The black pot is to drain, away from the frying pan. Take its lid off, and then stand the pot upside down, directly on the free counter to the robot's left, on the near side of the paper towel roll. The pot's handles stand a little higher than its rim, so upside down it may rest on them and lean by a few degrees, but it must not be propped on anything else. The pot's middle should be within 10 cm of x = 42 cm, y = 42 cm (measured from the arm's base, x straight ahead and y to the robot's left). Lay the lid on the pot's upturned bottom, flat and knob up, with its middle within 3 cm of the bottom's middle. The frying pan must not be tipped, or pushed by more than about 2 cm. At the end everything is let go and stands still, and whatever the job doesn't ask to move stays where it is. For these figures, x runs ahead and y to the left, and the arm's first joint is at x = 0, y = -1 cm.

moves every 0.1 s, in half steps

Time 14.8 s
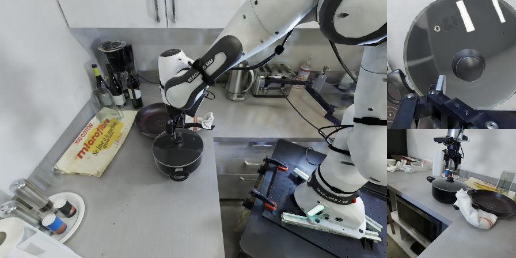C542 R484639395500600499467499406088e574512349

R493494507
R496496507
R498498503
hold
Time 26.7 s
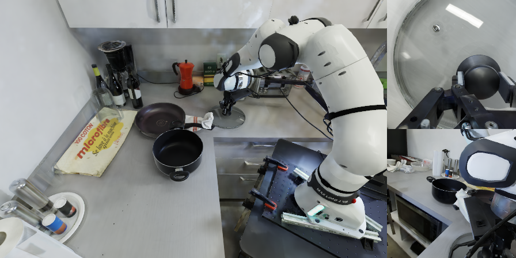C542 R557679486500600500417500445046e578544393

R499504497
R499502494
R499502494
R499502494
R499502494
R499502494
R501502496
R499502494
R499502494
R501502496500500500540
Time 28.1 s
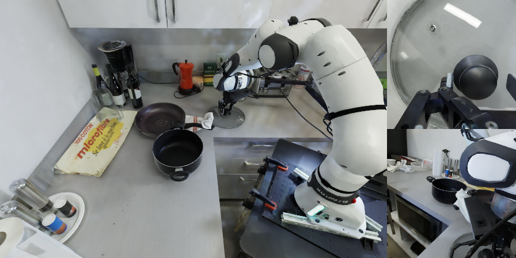C542 R556680485500600500417500445074e577545393

R507500497500500500518
R506500499500500500509
R506498502
R506498502
R506498502
R503498502
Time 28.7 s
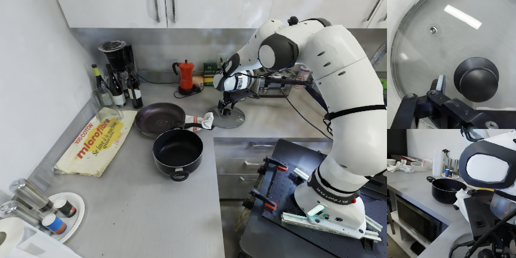C542 R556680485500600500417500445088e577545393

hold
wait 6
R500474500
R500452500
R501408498
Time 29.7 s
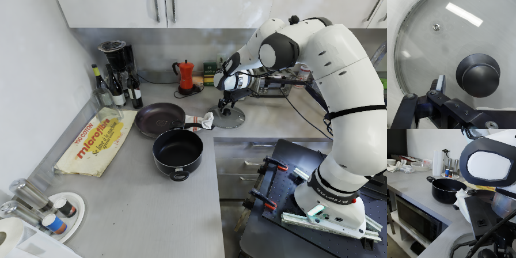C542 R556677487500600501417500445088e578543392

R500372493
R499342483
R498326474495498497500
R484324463494498494500
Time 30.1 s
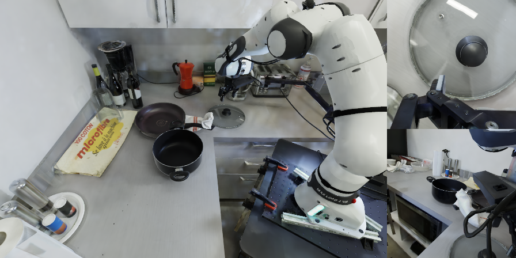C542 R555656489497600502417499444088e581533386

R472330452494500494500
R445354439491510492500
R421376428488518489500
R397414419483528486500
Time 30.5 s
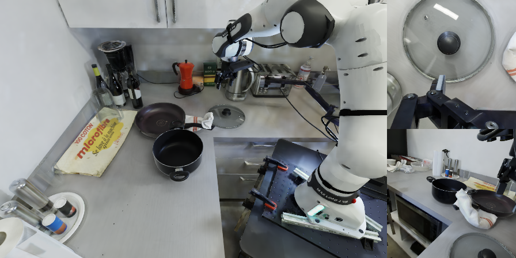C542 R544634481496600498416496446088e582523378

R382440421482532483500
R374470426483534482500
R370490432483534482500
R366504437485534483500
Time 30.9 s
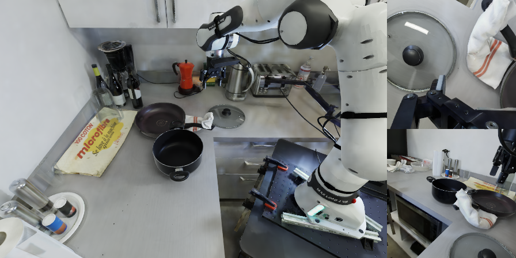C542 R524627467498599489409494459088e577522373

R363512442485534483500
R358518443484534484500
R353518443484534484500
R354528441484536484500
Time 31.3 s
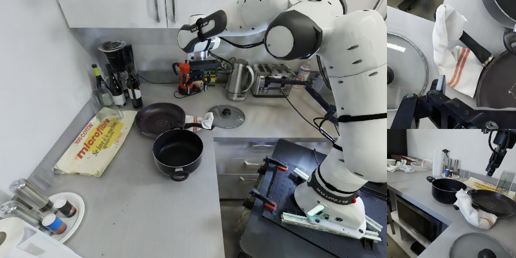C542 R504628456500598481404495472088e569529373

R356540438484538484500
R369568437486534486500
R384592437487528487500
R415616443492520487500
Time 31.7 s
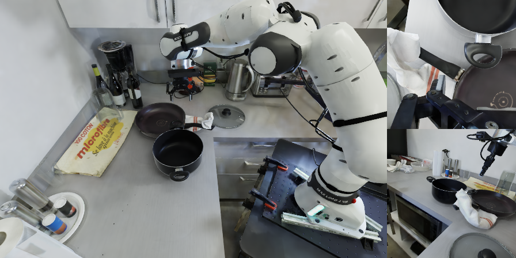C542 R485637444500596474401496485088e560539374

R441630451495514489500
R466614468498510492500
R482594481502510494500
R490556493502510494500
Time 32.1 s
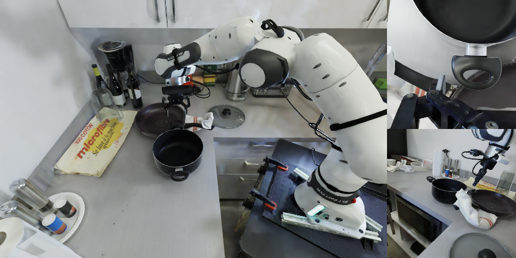C542 R480653438502596472401498487088e556547375

R494528498502508497500
R494510498502508497500
R494502498502508497500
R495502497501508496500
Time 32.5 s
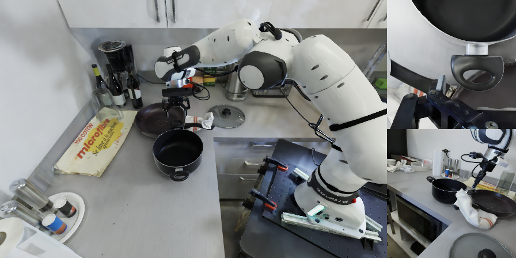C542 R480655439502596472401498487088e555548375

R495502497501508496500
R495502497501506496500
R497502498
hold
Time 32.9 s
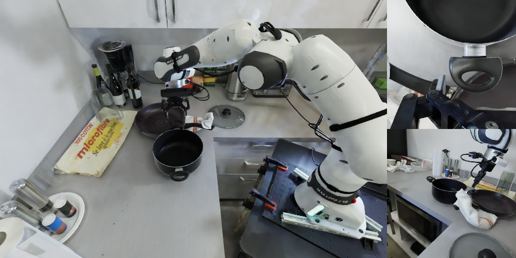C542 R479655438502596472400499490088e555548375

hold
R502502504
R502502504
R503504502
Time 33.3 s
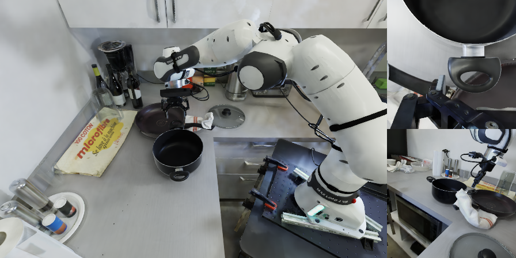C542 R479655438502596472400499491088e555548375

R503504502
R505502503
R505500503
R505498503
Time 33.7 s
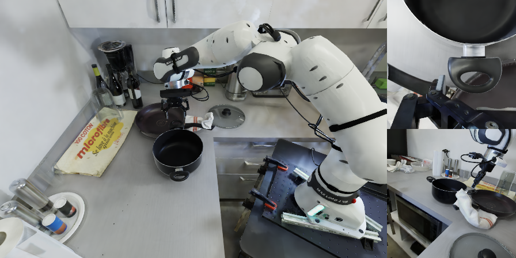C542 R479656438503596472400500490088e554549375

R505498503
R503498502
hold
hold
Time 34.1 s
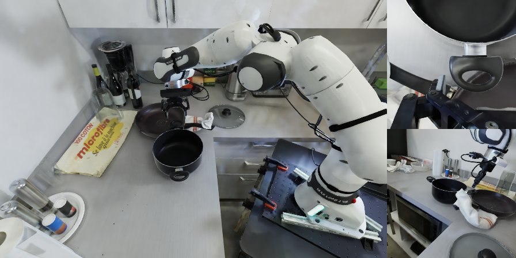C542 R479656438503596472400500490088e554549375

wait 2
R500520493
R499542487
R497556483
R494564479
R492564480
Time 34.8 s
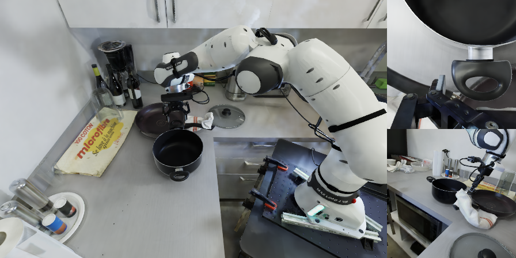C542 R480662437505596471401502490088e553552375

R492560480
R492556480
R493552481
R494536484
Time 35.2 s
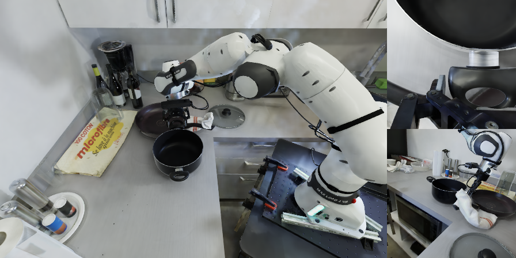C542 R480669435505596472401503490088e552555375

R493522488
R492510490501500506500
R491504492501500506500
R491502492501500506500
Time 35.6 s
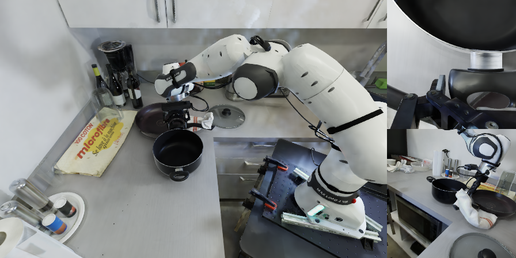C542 R480672435506596472401503490088e552556375

R491502492501500506500
R494502491501502506500
R497500491
R500498493
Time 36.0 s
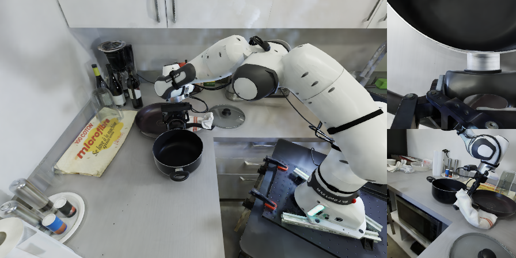C542 R479673434504596473400501490088e552556375

R502492494
R502490497
R501492498
R501494498
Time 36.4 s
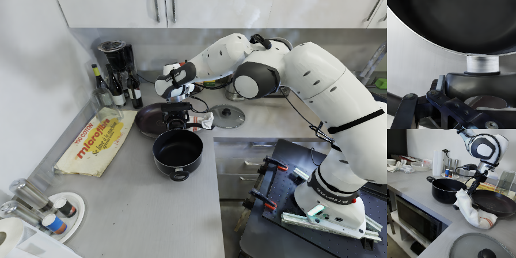C542 R479672434503596473400501491088e552554374

hold
hold
R500504500
R499504502
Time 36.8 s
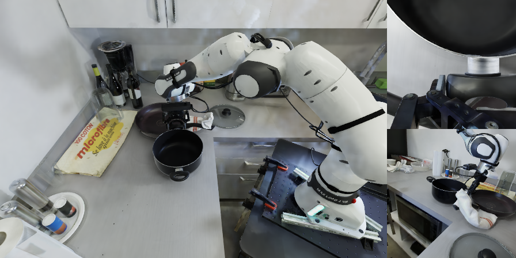C542 R479672433503596472400500491088e552554374

R499502502
R498502503
R498502503
R498502503
R498502503
R498502503500500500460
R499502502500500500460
R499502502500500500460
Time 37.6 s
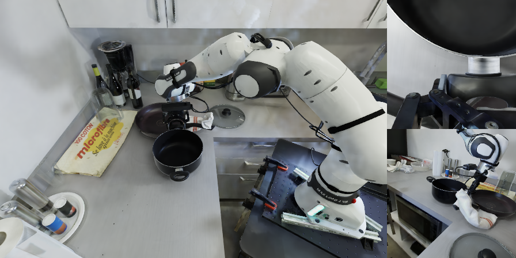C542 R479672433503596472400500490085e552554374

R499502502500500500460
R499502502500500500460
R499502502500500500460
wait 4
R503500481497506501490
R509496458493514500490
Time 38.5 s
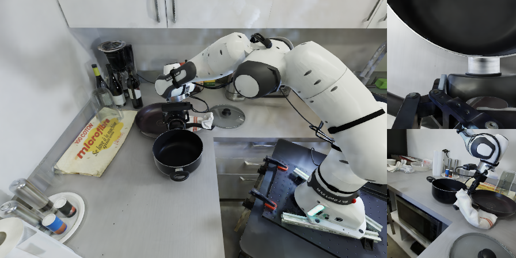C542 R479672433503596472400500491085e552553374

R513486427483522501490
R516478397472528498490
R514466382462526499490
R513454376456522497490
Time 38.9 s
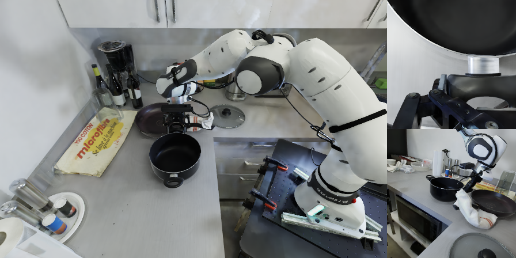C542 R479671423499592462400499500085e553551374

R511442380452518497490
R507430389451516498490
R503424401451512498490
R501420409451510498490
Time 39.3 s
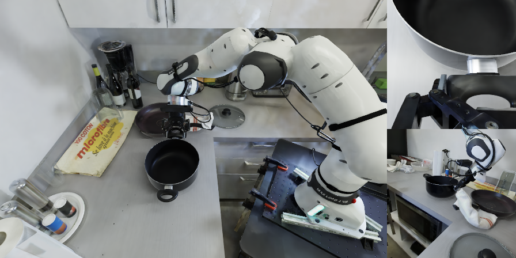C542 R479667409496582443400498505085e555550376

R497420418450506500490
R493422428448506499490
R490424433448504499490
R487432436449504497490
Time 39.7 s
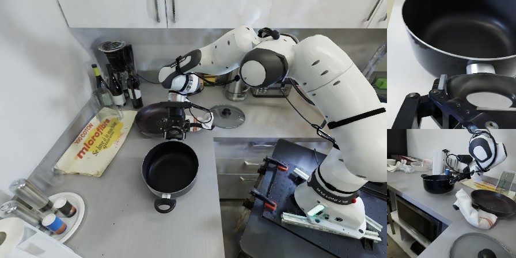C542 R479658399494566425400497506085e557551379

R485432430453502498490
R481428420455502499490
R479422409460498499490
R480416405463498502490
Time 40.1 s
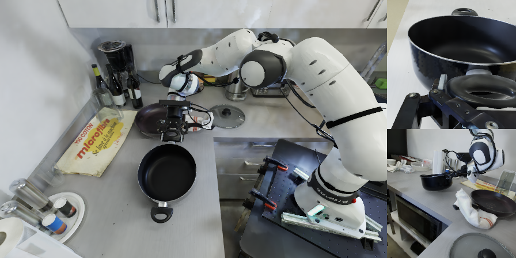C542 R476651388493550414400495506085e558553381

R481424398468494505490
R486432395468492508490
R494446397473486515490
R502456403477480523490
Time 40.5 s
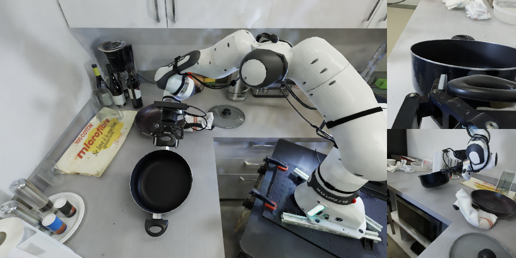C542 R472645375494538408401488502085e557553380

R508462412484478530490
R512466417488476533490
R513468422491476535490
R513470422496476535490
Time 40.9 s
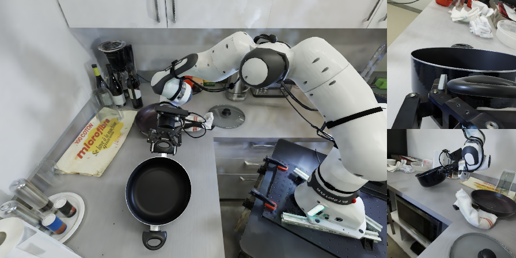C542 R471643364498532405405470492085e556553379

R514472425497476537490
R515476428497476537490
R514480432499478538490
R515484435499478538490
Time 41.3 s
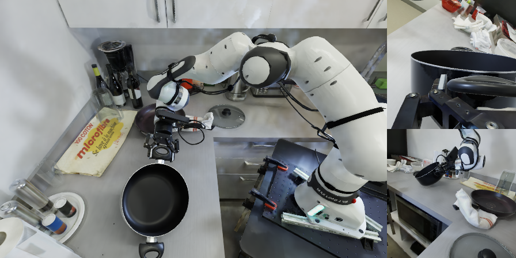C542 R470642356501529404412454485085e555552377

R516486441498478539490
R516488441498478539490
R514492442499478540490
R513494441499478540490
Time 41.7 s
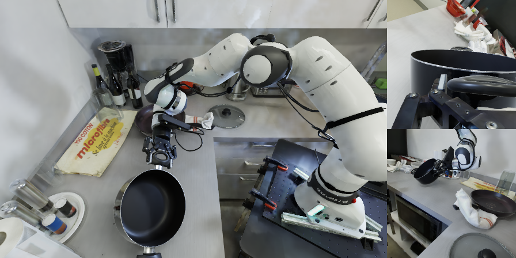C542 R469642348504526404427435479085e554552376

R512498443498478539490
R512500443497476541490
R511502445497476541490
R509504446495478540490
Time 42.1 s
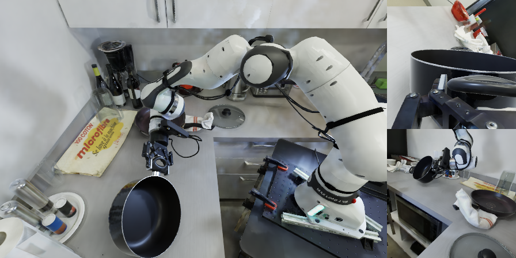C542 R469642341507525403444421475085e553552375

R507506450497478541490
R508508452497478541490
R508508455497478541490
R507506457498478542490
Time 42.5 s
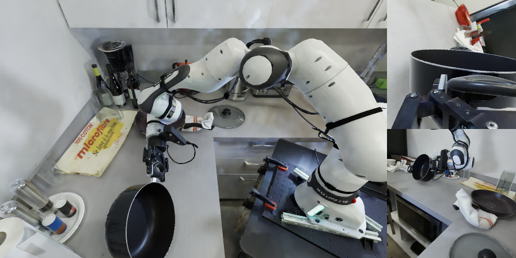C542 R469643336510524404464410474085e552553374

R507504461498478542490
R506500463501478542490
R507496468500482536490
R506492473501484532490
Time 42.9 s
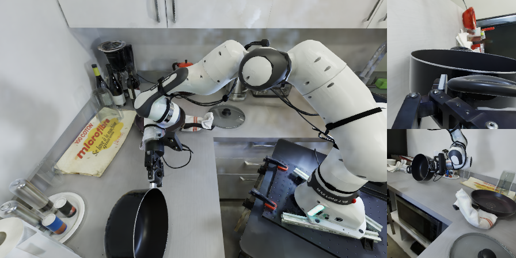C542 R468645332512527404485405471085e551554373

R509488479499488519490
R511484483498490511490
R513482487499492504490
R513482487499494502490
